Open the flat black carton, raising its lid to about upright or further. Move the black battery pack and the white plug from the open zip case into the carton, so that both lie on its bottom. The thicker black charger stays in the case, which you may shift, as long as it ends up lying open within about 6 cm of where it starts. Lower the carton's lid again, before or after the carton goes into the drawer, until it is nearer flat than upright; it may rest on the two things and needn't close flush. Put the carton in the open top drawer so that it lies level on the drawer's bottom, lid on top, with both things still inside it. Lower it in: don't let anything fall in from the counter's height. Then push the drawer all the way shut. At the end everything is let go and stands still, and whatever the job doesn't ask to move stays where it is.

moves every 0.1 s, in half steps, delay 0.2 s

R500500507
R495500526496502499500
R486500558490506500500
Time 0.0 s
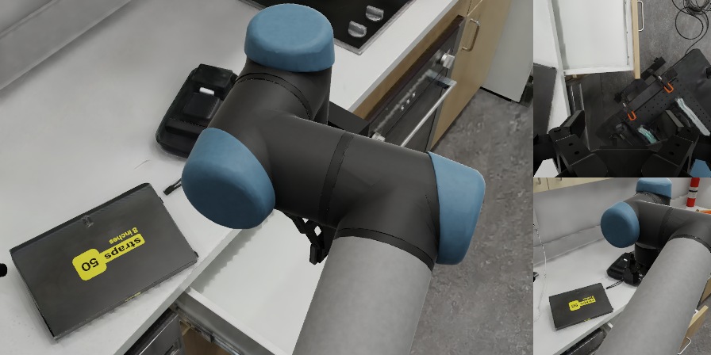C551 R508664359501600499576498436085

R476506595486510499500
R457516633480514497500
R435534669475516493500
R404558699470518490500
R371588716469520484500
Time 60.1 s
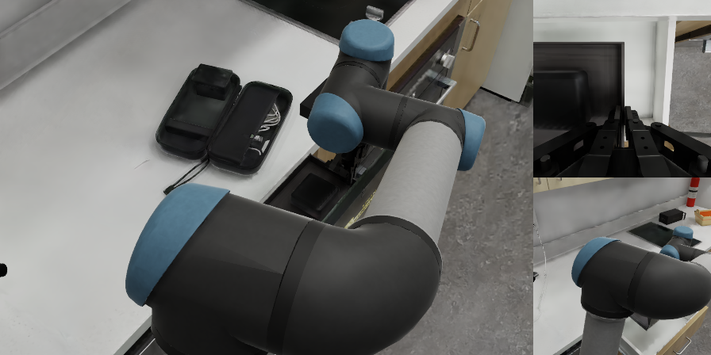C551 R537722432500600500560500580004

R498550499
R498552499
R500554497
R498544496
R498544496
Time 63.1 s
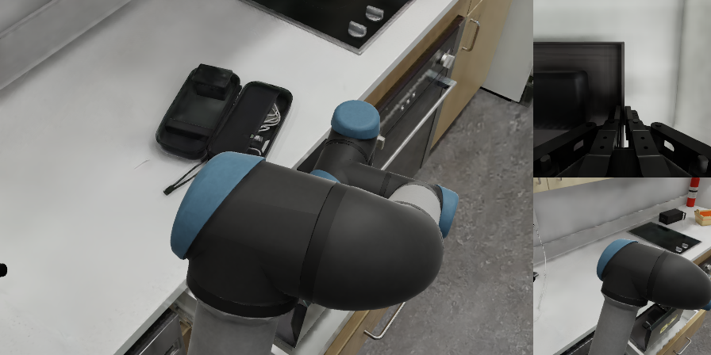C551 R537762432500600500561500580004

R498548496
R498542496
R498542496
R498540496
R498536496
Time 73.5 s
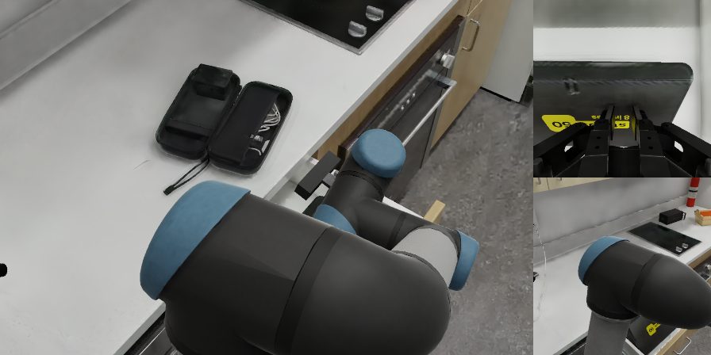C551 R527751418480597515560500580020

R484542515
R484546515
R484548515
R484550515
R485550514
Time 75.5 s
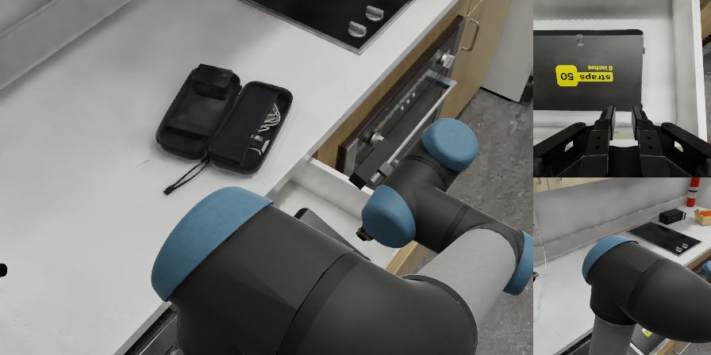C551 R546736414474595519560501580020

R520478497
R510488500
R507492500
R504494501
R502496501
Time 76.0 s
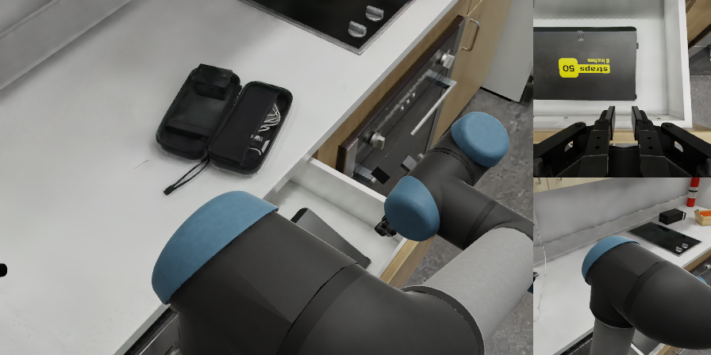C551 R552730412472594520560501580020

hold
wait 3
R510506497
R519512495
R530516490
R538520489
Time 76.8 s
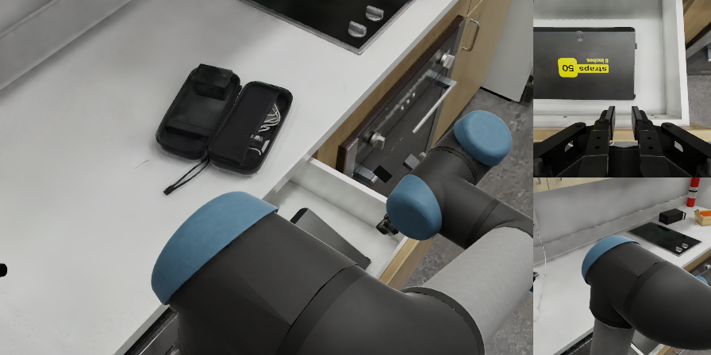C551 R553729412472594520560500580020

R542524487
R544526485
R545526487
R542526487
R542528487
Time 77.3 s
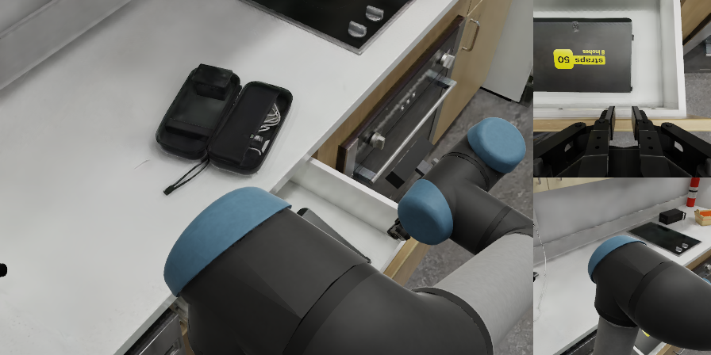C551 R558731411473594521560500580020

R542530487
R542530487
R542532487
R544532485
R544534485
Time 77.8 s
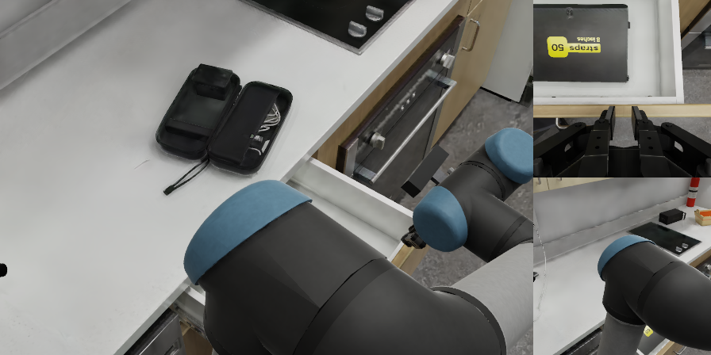C551 R564735409472594521560500580020

R544534485
R540532487
R529536492
R519542495
R511548498
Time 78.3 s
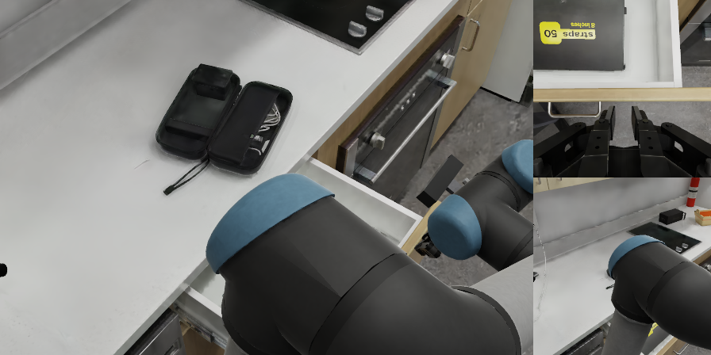C551 R570738407473594521560500580020

R506554499
R500558500
R498560499
R497560498
R496554499
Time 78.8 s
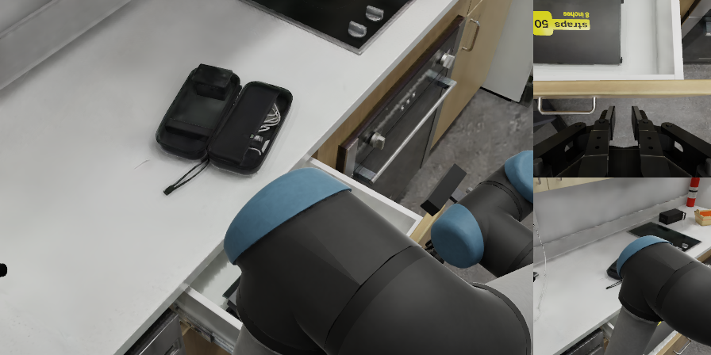C551 R572744408473594521560499580020

R486544505500500503500
R476534512501500506500
R467526517502500507500
R460522523504500508500
R456520525504500508500
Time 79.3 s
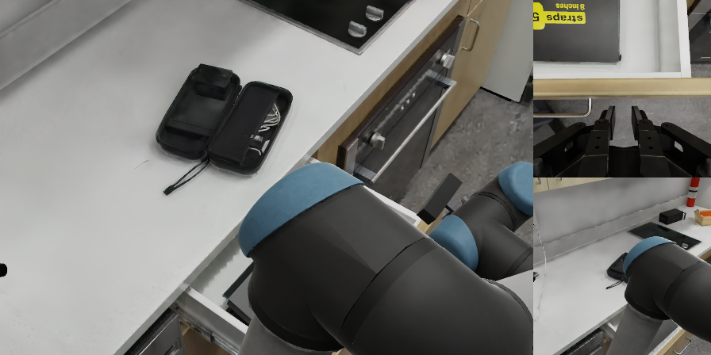C551 R571750408472594522560499580020

R455518526504500508500
R452518527503500510500
R456518525503498510500
R456518525503498510500
R456516525503498510500
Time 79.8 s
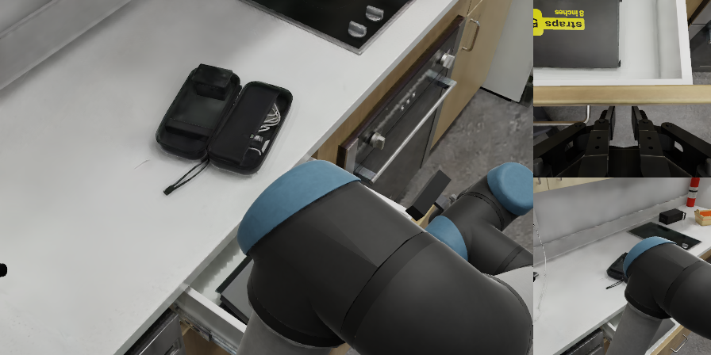C551 R566751413470592524560499580020

R455514526504500508500
R454512528504500508500
R454512528504500508500
R454512528504500508500
R454512528503500510500
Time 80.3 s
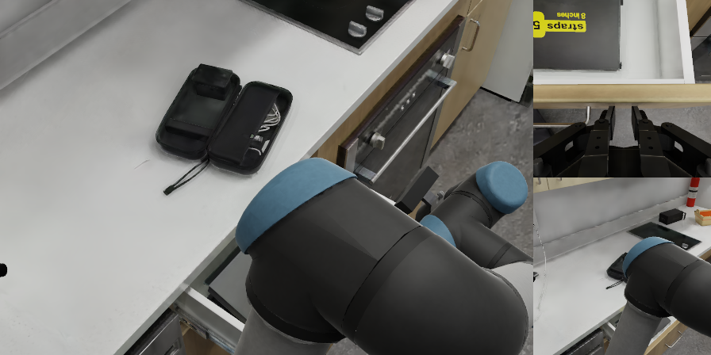C551 R560752417466590526560499580020

R455512526503500510500
R455512526503500510500
R454512528504500508500
R454512528504500508500
R454512528504500508500
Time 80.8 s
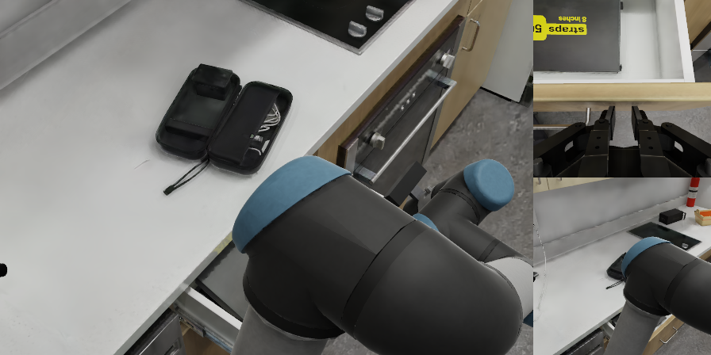C551 R554753421463588528560499580020

R454512528504500508500
R454512528504500508500
R454512528504498508500
R457510527504498508500
R457510527504498508500
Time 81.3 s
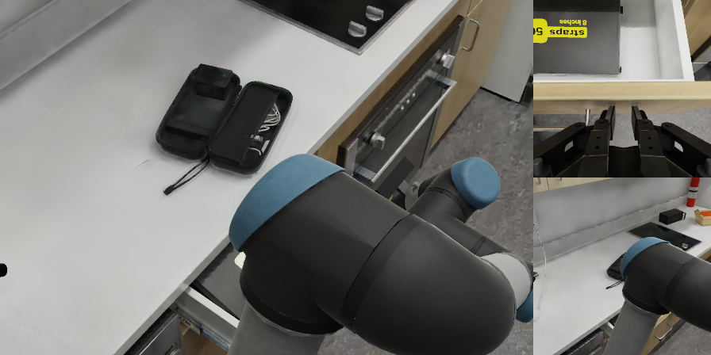C551 R548753425460586531560499580020

R455510529503500510500
R455510529503500510500
R455512529503500510500
R455512529504500508500
R455512529504500508500
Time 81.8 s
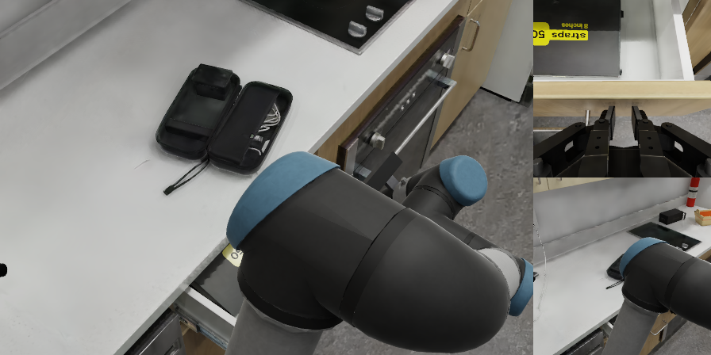C551 R542753430456584533560499580020

R454510528504500508500
R457510527504500508500
R457510527504500508500
R455510529504500508500
R455510529504500508500
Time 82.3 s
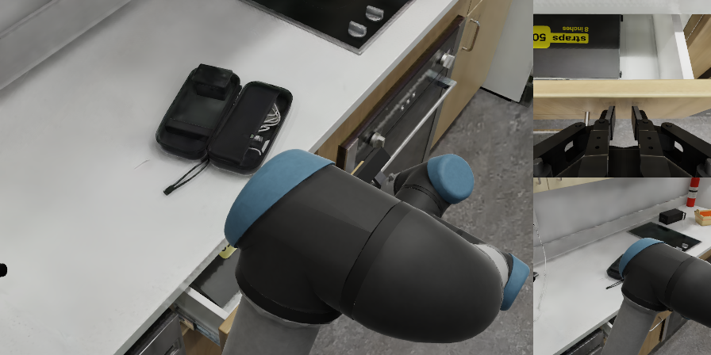C551 R536754434454581535560499580020

R455510529504500508500
R454512528504498508500
R454512528504498508500
R455512529504498508500
R457512527504500508500
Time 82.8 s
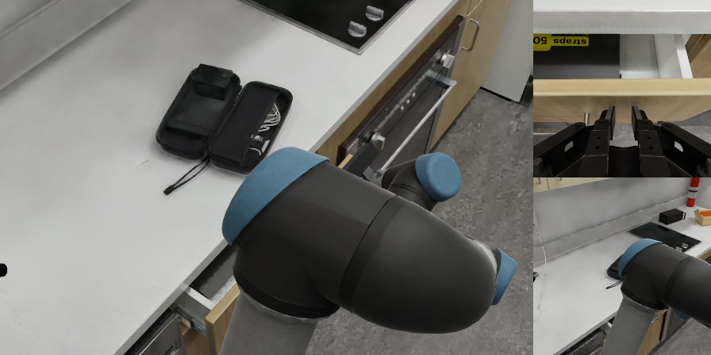C551 R531754438451578538560499580020

R458510526504500508500
R462510524504500508500
R464510521502500507500
R467510520502500507500
R469510517501500506500
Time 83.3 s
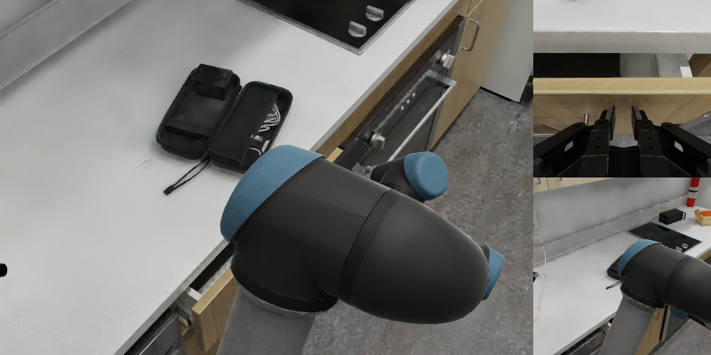C551 R525754443448576540560499580020

R472510517
R475510513501500506500
R478510513
R479510511
R480510510
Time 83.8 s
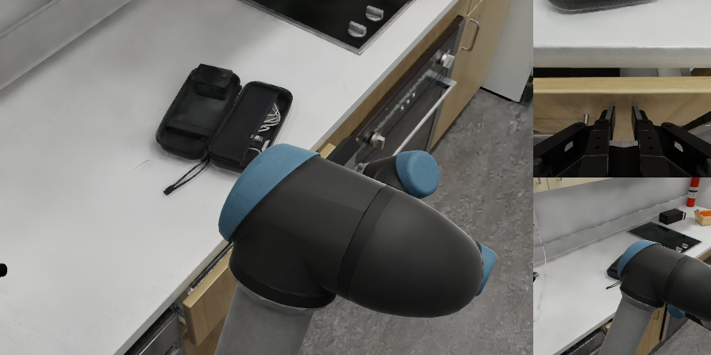C551 R521755445446574541560499580020

R481510508500500503500
R484510508
R485510506500498503500
R485510506
R486510505
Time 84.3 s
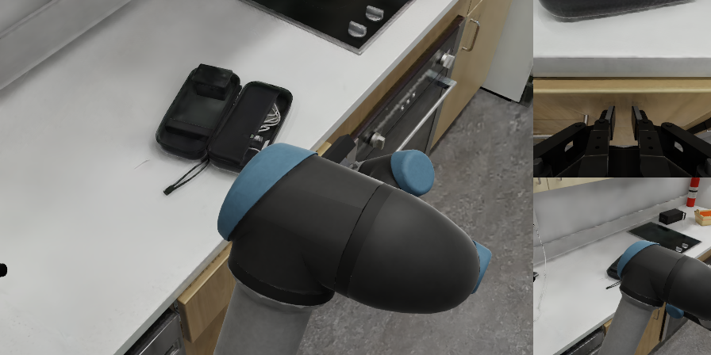C551 R519755447445573541560499580020

R486510505500500503500
R488510503
R488510503
R488510503
R489510502
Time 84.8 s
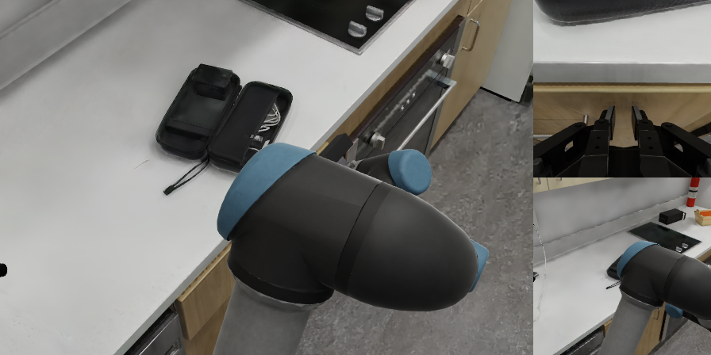C551 R517755448445572542560499580020

R489510502500500503500
R489510502
R488510503
R488510503
R489510502
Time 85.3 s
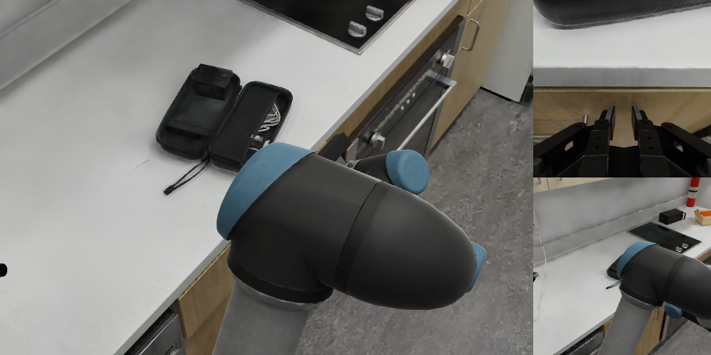C551 R516755449444571543560499580020

R492510501
R493510500
R493510500
R494510498
R496508499
R496506499
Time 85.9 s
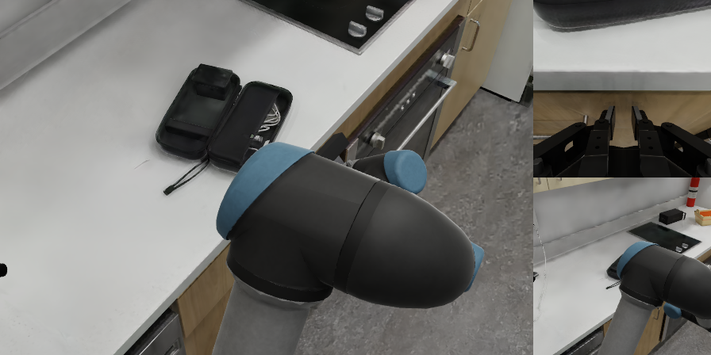C551 R515755449444571543560499580020

R498504499
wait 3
R499500502
hold
R498500503
R495500504
R494500505
R494500505
R494500505
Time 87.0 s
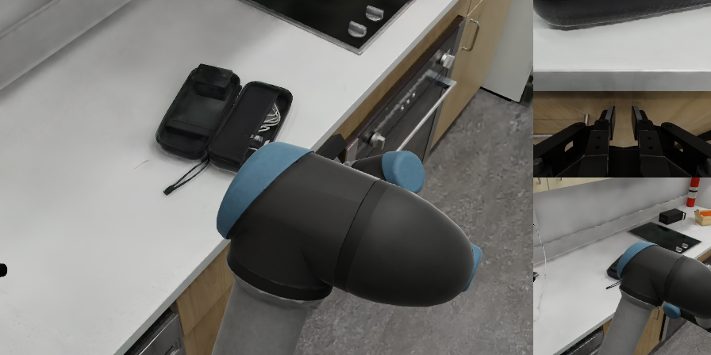C551 R515756450444571542560500580020

R494500505
R495500504
R495500504
R494500505
R494500505
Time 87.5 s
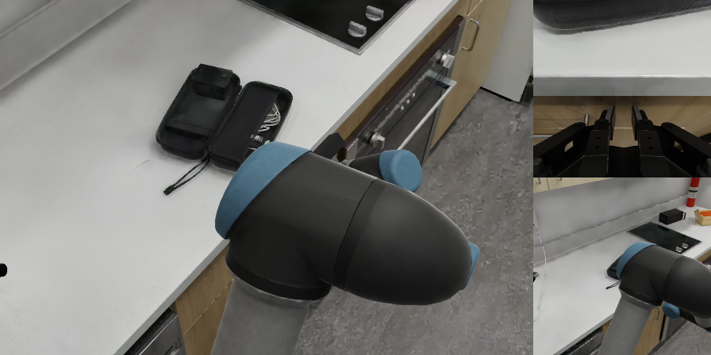C551 R514756450444571542560500580020

R494500505
R494500505
R495500504
R494500505
R500500500
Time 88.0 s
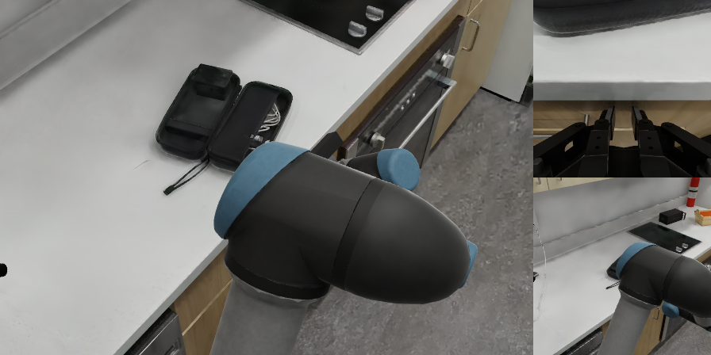C551 R513756451444571542560500580020

hold
R501500498
R502498497
hold
R522468481500500500540
R544438465500500500540
R565408451500500500540
R579388442500500500540
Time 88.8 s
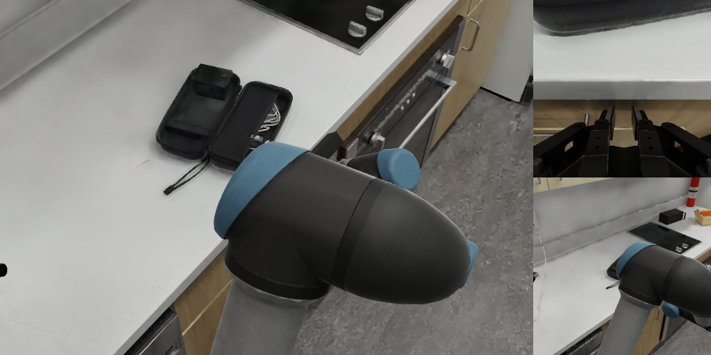C551 R513755450444571542560500580020

R587378435500500500540
R589372432500502500536
R570400448500502500525
R549430462501502498525
R528458476501500498513
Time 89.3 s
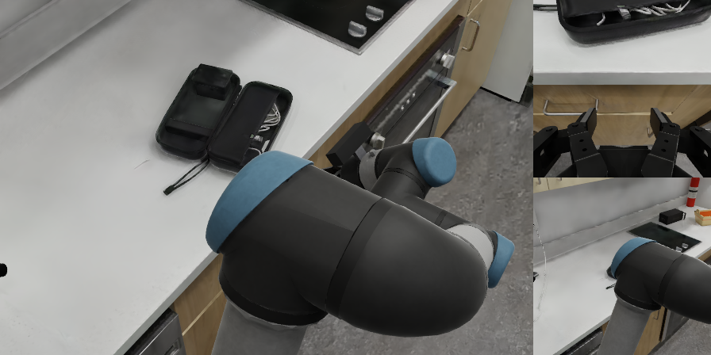C551 R524740442443571542560501580066

R515476486
R508486493
R505490496
R504494498
R502496497
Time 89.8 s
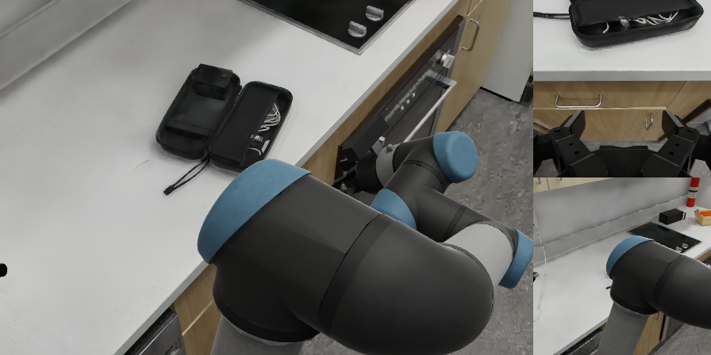C551 R529734439444571542560500580085

hold
hold
hold
hold
hold
